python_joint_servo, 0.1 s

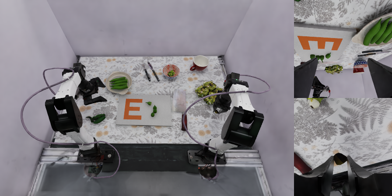R joints -18 86 63 -58 1 7, 243 -381 96, 15 -7 -99, -42 -91 0, 23. L joints 10 96 78 -67 16 -93, 329 284 134, 13 -26 -96, 97 24 7, 93. Camera -198 2 934, 53 2 -85, 2 -100 -2
right.servo_j([-0.319, 1.501, 1.106, -1.016, 0.014, 0.124])
right.gripper.move(0.023)
left.servo_j([0.180, 1.672, 1.361, -1.174, 0.284, -1.626])
left.gripper.move(0.093)

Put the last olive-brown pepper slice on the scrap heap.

right.servo_j([-0.271, 1.633, 1.259, -1.037, 0.019, 0.114])
right.gripper.move(0.016)
